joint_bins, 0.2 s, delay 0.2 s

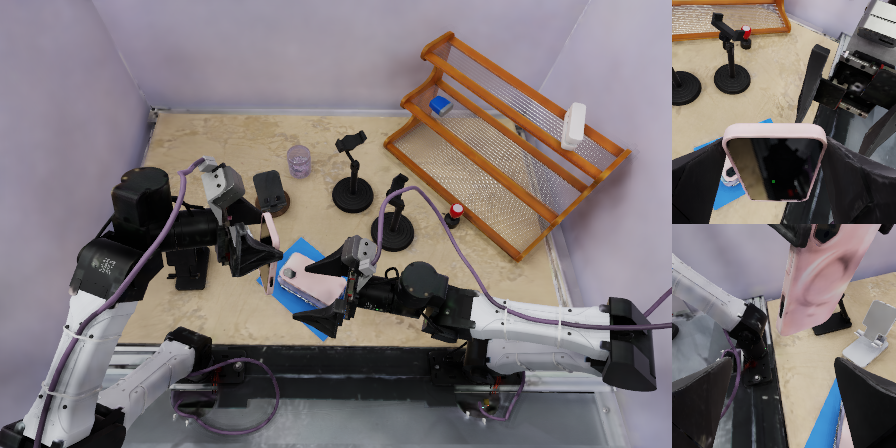R joints 73 58 35 26 -7 9, 84 60 280, 18 98 4, 97 -17 -17, 88. L joints -20 48 71 -47 50 7, 151 115 358, 29 -91 -28, -92 -35 20, 75. Camera -152 11 957, 48 -1 -88, 0 -100 1

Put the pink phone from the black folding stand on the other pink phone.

134 122 115 153 132 129 255 106 124 124 144 126 116 180
